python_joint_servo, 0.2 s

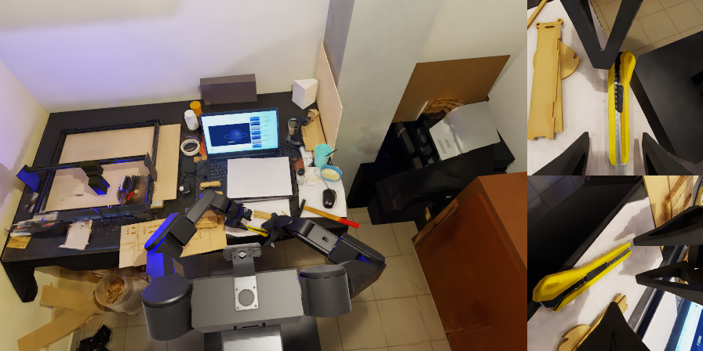R joints -23 35 52 -103 55 40 -13, 376 -62 53, 35 69 -64, 37 52 77, 0. L joints 45 -16 -56 63 19 -76 -25, 394 8 42, -24 -58 -78, -92 39 0, 43. Camera -161 -49 1335, 52 -3 -85, -9 -100 -3
right.servo_j([-0.395, 0.619, 0.904, -1.805, 0.958, 0.690, -0.222])
right.gripper.move(0.000)
left.servo_j([0.784, -0.282, -0.970, 1.100, 0.324, -1.334, -0.434])
left.gripper.move(0.043)

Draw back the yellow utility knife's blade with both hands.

right.servo_j([-0.429, 0.607, 0.955, -1.807, 0.996, 0.706, -0.236])
right.gripper.move(0.001)
left.servo_j([0.790, -0.290, -0.984, 1.101, 0.337, -1.331, -0.448])
